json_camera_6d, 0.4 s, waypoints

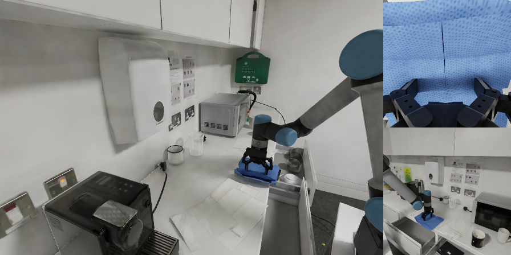R 333 230 964, 1 94 35, -87 -16 47, 85. Camera 576, -2 -93 -35
{"arm": {"position": [0.333, 0.230, 0.964], "rotation": [-0.497, 0.313, -0.810, -0.868, -0.165, 0.469], "gripper": 0.085}}

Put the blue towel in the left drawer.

{"arm": {"position": [0.377, 0.188, 0.929], "rotation": [-0.471, 0.318, -0.823, -0.882, -0.155, 0.445], "gripper": 0.085}}
